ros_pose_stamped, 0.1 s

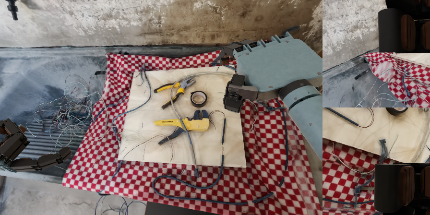R 517 -95 234, -11 1 -99, -99 10 11, 112, tips -77 -53 121, -109 -178 111, -86 -193 106, -14 -81 61, 5 -92 53. L 362 428 205, 93 2 -35, 2 -100 -2, 147, tips -81 47 121, -118 210 87, -92 222 82, -12 82 61, 8 92 52. Camera 292 -9 604, 39 21 -90, 16 -97 -16
right_pose: {position: {x: 0.5171, y: -0.0947, z: 0.2342}, orientation: {x: 0.670, y: -0.740, z: -0.040, w: 0.039}}
right_gripper: {position: 0.1122}
right_thumb: {thumb_x: -0.0766, thumb_y: -0.0528, thumb_z: 0.1205}
right_index: {index_x: -0.1089, index_y: -0.1781, index_z: 0.1113}
right_middle: {middle_x: -0.0855, middle_y: -0.1925, middle_z: 0.1062}
right_ring: {ring_x: -0.0142, ring_y: -0.0813, ring_z: 0.0609}
right_little: {little_x: 0.0054, little_y: -0.0919, little_z: 0.0530}
left_pose: {position: {x: 0.3615, y: 0.4285, z: 0.2045}, orientation: {x: -0.823, y: 0.000, z: -0.568, w: 0.014}}
left_gripper: {position: 0.1467}
left_thumb: {thumb_x: -0.0808, thumb_y: 0.0469, thumb_z: 0.1207}
left_index: {index_x: -0.1180, index_y: 0.2102, index_z: 0.0867}
left_middle: {middle_x: -0.0923, middle_y: 0.2223, middle_z: 0.0821}
left_ring: {ring_x: -0.0121, ring_y: 0.0824, ring_z: 0.0610}
left_little: {little_x: 0.0083, little_y: 0.0915, little_z: 0.0523}

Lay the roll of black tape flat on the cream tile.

right_pose: {position: {x: 0.5171, y: -0.0968, z: 0.2343}, orientation: {x: 0.669, y: -0.741, z: -0.040, w: 0.039}}
right_gripper: {position: 0.1156}
right_thumb: {thumb_x: -0.0766, thumb_y: -0.0529, thumb_z: 0.1205}
right_index: {index_x: -0.1086, index_y: -0.1776, index_z: 0.1116}
right_middle: {middle_x: -0.0853, middle_y: -0.1921, middle_z: 0.1064}
right_ring: {ring_x: -0.0142, ring_y: -0.0816, ring_z: 0.0616}
right_little: {little_x: 0.0054, little_y: -0.0918, little_z: 0.0528}
left_middle: {middle_x: -0.0924, middle_y: 0.2224, middle_z: 0.0820}
left_ring: {ring_x: -0.0121, ring_y: 0.0824, ring_z: 0.0611}
left_little: {little_x: 0.0083, little_y: 0.0917, little_z: 0.0528}
